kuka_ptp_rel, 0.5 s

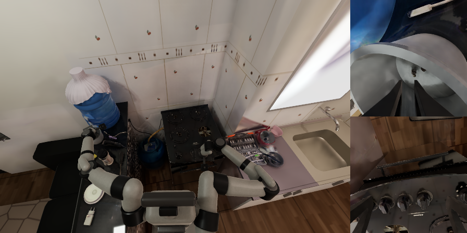R joints -16 82 -14 -141 -21 -47 -87, 312 -204 174, 1 -5 -100, 6 100 -5, 89. L joints -52 56 -39 -50 -10 15 -52, 528 600 189, 36 26 -90, -72 -53 -44, 14. Camera -104 -34 1159, 63 1 -77, -2 -100 -3

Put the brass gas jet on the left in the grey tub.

L: PTP_REL {A1 -7.18, A2 9.36, A3 -8.89, A4 -12.69, A5 7.87, A6 6.43, A7 -2.71}
L: GRIP(15.6)
